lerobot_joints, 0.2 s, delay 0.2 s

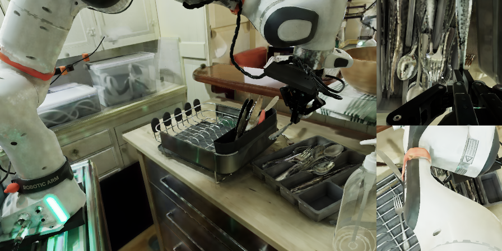R joints -10 38 -7 -82 18 117 -36, 696 -153 182, 2 20 -98, -19 96 19, 8. Camera 180 -647 504, 31 85 -43, 92 -39 -11
{"j1.pos": -10.4, "j2.pos": 37.8, "j3.pos": -7.3, "j4.pos": -82.3, "j5.pos": 17.7, "j6.pos": 116.9, "j7.pos": -35.6, "grip.pos": 9}

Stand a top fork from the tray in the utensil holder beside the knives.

{"j1.pos": -16.5, "j2.pos": 20.8, "j3.pos": -5.9, "j4.pos": -99.4, "j5.pos": 21.5, "j6.pos": 115.3, "j7.pos": -52.6, "grip.pos": 0}
